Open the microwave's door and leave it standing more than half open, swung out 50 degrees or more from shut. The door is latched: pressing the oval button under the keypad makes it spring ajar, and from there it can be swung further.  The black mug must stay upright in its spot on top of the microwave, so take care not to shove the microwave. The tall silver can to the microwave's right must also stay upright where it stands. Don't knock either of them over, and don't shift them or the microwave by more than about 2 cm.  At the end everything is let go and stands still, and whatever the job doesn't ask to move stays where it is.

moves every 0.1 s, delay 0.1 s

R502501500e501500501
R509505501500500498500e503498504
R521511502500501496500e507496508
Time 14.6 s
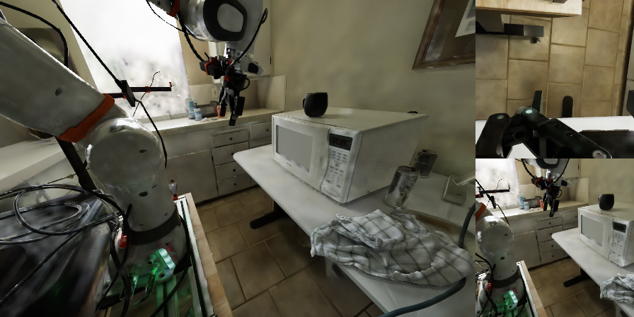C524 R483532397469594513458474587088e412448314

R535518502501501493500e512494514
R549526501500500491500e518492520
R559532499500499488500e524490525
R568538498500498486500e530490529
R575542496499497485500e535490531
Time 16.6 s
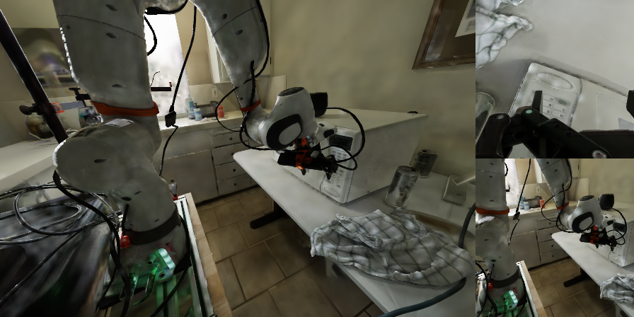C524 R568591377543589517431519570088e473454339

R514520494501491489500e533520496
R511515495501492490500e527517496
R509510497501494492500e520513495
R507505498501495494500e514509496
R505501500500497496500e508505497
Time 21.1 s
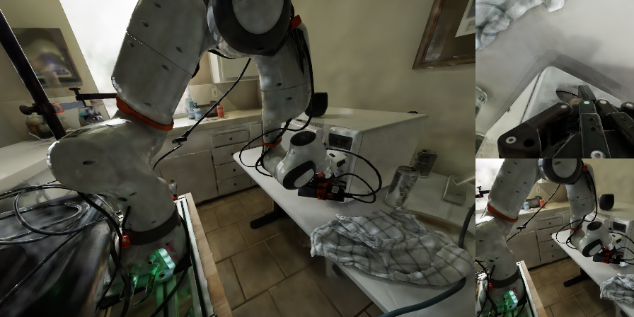C524 R585611381551582525427526564000e499476339

hold
R485497491
R469495482
R463472473499506505500
R461449466498512510500
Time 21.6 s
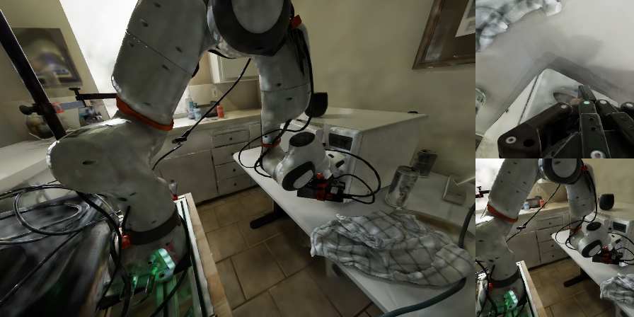C524 R582612379551582525427525564000e495472339

R469423466497516514500
R472409467496517516500
R472404472496517517500
R471408477496516517500
R472415482497516516500
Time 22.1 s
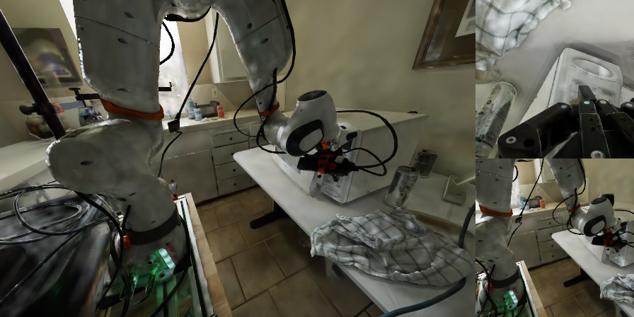C524 R581578372540591513437517576000e473454336

R477420488498516516500
R482425498499516516500
R486428506499515516500
R489433518500516517500
R492437527500516517500
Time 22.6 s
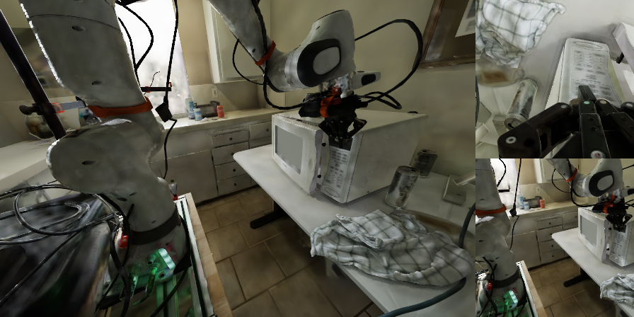C524 R579549372527596504449511586000e457447336

R494452540500516518500
R497466549499516518500
R501489554499514517500
R505507555499512516500
R507521549500510514500
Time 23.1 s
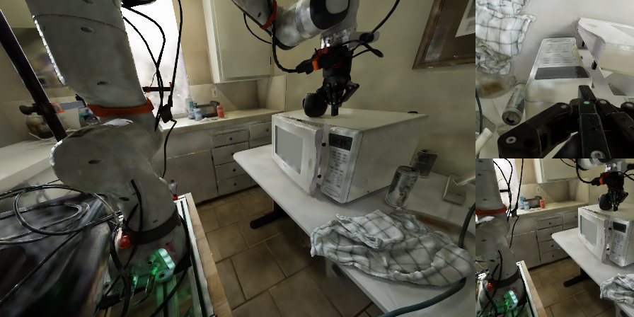C524 R578531392510600501466503594000e463449340

R508527543500508513500
R505523527499506509500
R503516513499503507500
R499509504499502505500
R496505499499501504500
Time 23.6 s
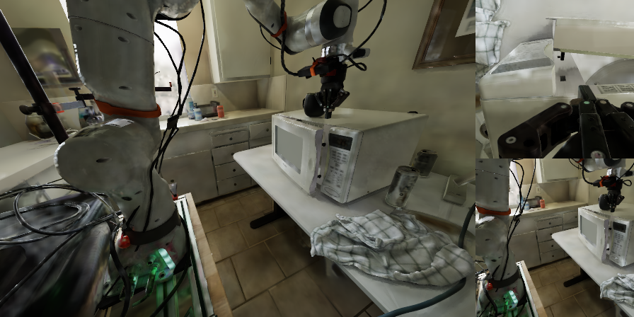C524 R581536401503600500471500596000e473454344

R494504498499500503500
R493505498499500503500
R494506498
R496505498
R498504498
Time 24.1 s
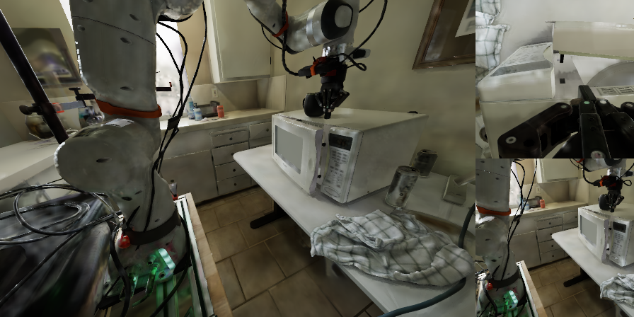C524 R580537401501600500471501596000e474455344

R499502498
hold
hold
hold
hold
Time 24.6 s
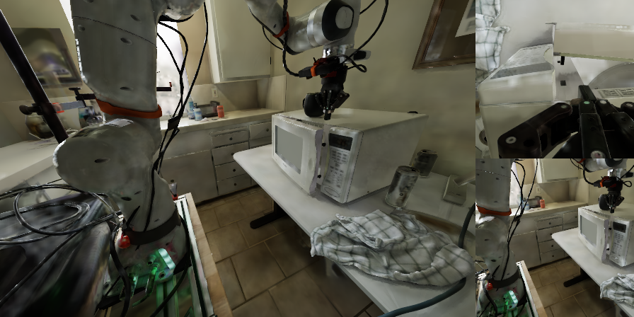C524 R579538401499600499471500596000e475455344

R497510499
R496520498
R495530497
R498535498
R494533498
R490529497
R482519495
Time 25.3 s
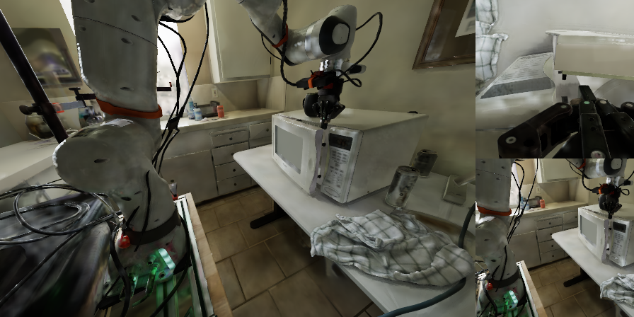C524 R576550400497600499471501596000e474455343

R475509492501501497500
R468500490502501497500
R462495489502502497500
R451494489502504497500
R442495490503505497500
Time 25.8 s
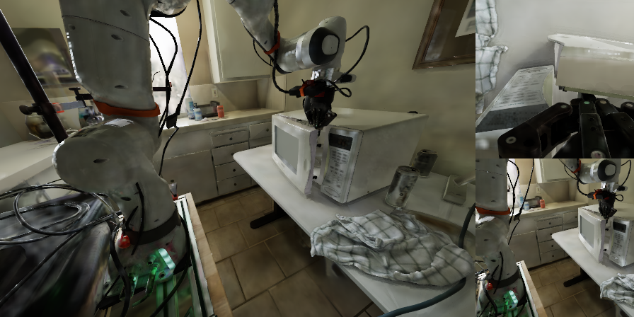C524 R566552397498600497471502596000e465451342

R430496492503506497500
R422497493503507497500
R417497496503508497500
R415496499503508497500
R416496504503508496500
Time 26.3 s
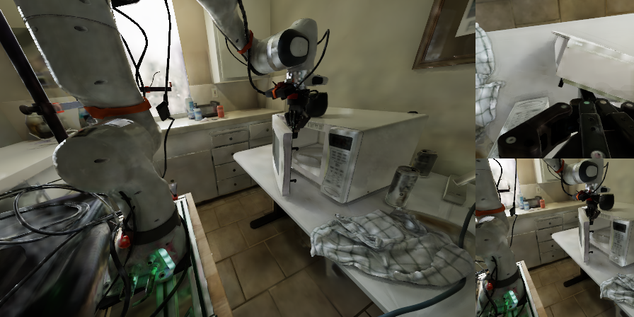C524 R542552397497600497477502597000e448445339

R417497508503508496500
R420497513504508496500
R422498517504508496500
R427498522504508496500
R431498525504508496500
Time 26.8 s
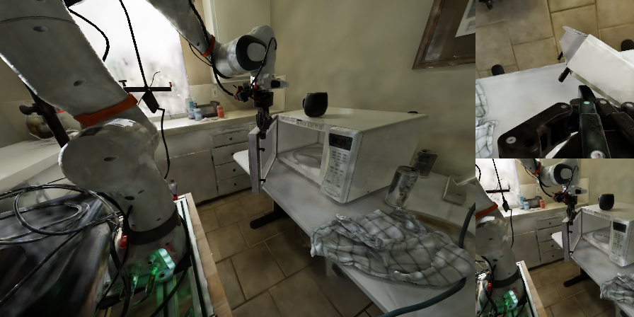C524 R513551404497600496484503599000e427444336

R440498526504507497500
R447498525504507497500
R457498523504506498500
R464498522504506499500
R477498515504505499500
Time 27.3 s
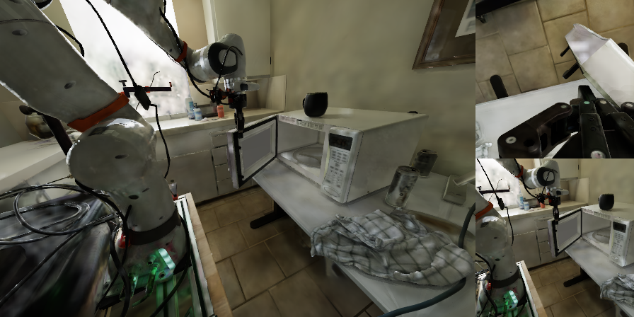C524 R493551414500600496490504599000e416445333

R487498508504504500500
R494498503504503500500
R497498502504502500500
R497498502504502500500
R497498502504502500500
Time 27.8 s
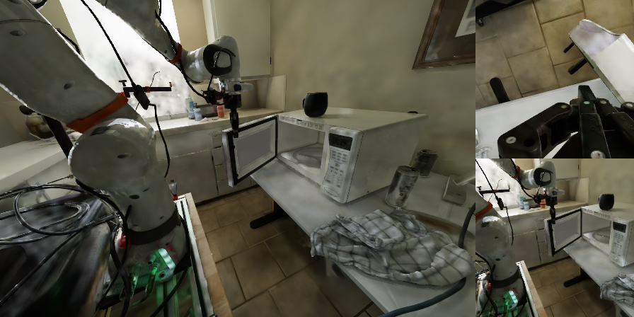C524 R490551416500600497492503600000e414446332

R498498501504501500500
R499498501503501499500
hold
hold
hold
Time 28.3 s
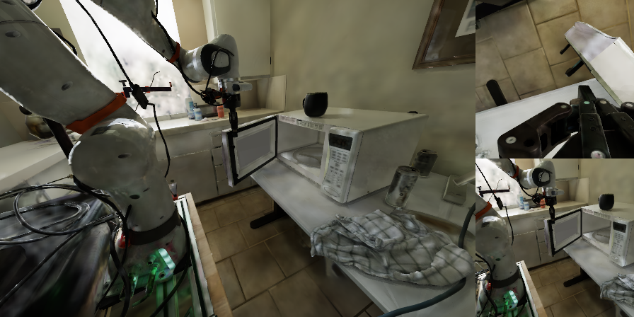C524 R490551416501600500494500600000e413446331

hold
hold
hold
R506479497500499501540
R511458493500499501540
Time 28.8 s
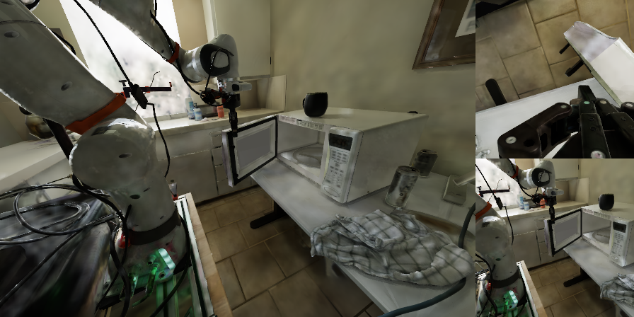C524 R490550416501600500494500600003e411446330

R515438489500499501540
R516426486499499501540
R511443488498499500540
R507466490496498500540
R504486492495498500540
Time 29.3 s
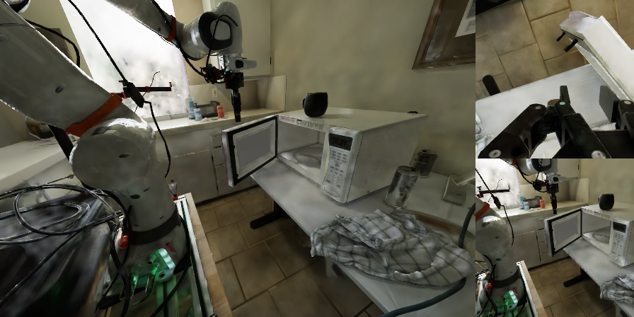C524 R494530414501600505494495600048e409447327

R503496492494499501540
R504498492494499501531
R504498492495499501522
R505498495496499500513
R504498499
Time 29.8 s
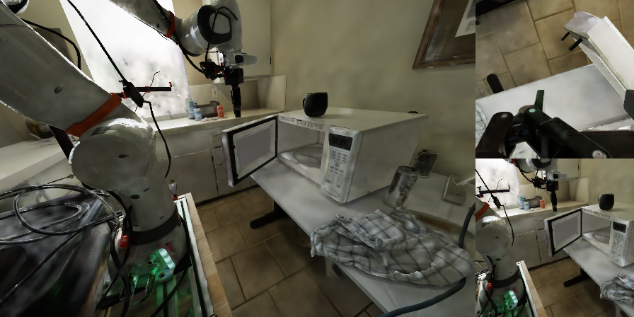C524 R495530412501600501493499600088e408447328

R502499501
hold
hold
hold
hold
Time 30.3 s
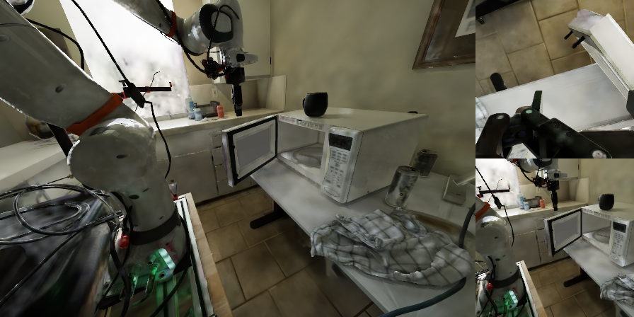C524 R495530412500600500493500600088e409447329

hold
hold
hold
hold
hold
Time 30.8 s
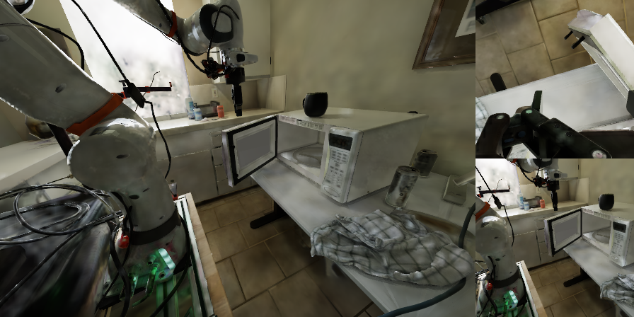C524 R495530412500600500493500600088e409447329

hold
hold
hold
hold
hold
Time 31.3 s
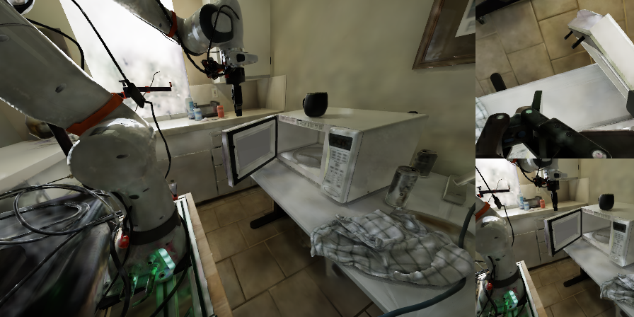C524 R495530412500600500493500600088e409447329

hold
hold
hold
hold
hold
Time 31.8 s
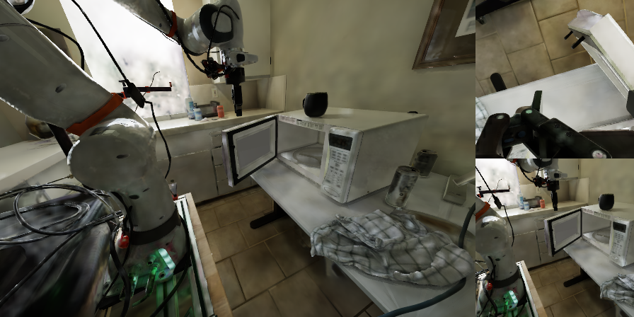C524 R495530412500600500493500600088e409447329

done
